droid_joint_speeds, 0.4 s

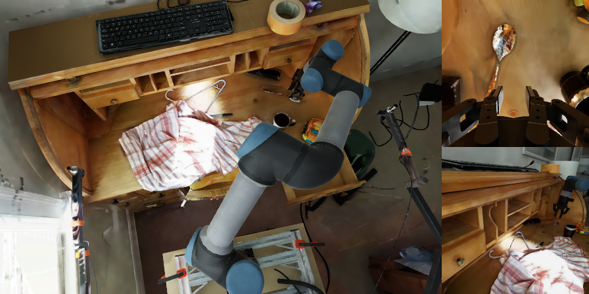R joints -227 -41 59 -101 -77 60, 657 -436 281, 9 23 -97, -95 31 -1, 32. Camera 153 36 1260, 32 -9 -94, -26 -96 0

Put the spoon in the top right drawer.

[-0.02, 0.09, -0.12, 0.04, 0.09, 0.09, 0.63]
